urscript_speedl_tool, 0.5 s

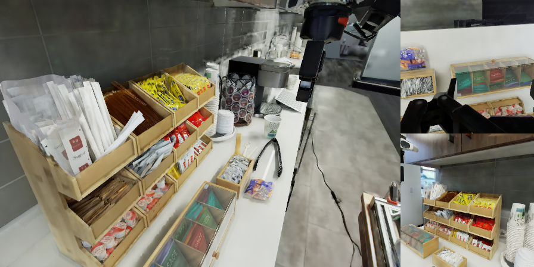R 217 151 430, -8 98 -18, -49 -20 -85, 89. Camera 571, 1 48 88, 100 -3 0

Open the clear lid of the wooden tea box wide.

speedl(in_tool([-0.045, -0.091, 0.094, 0.62, -0.11, 0.35]), a=5)
rq_move(0)
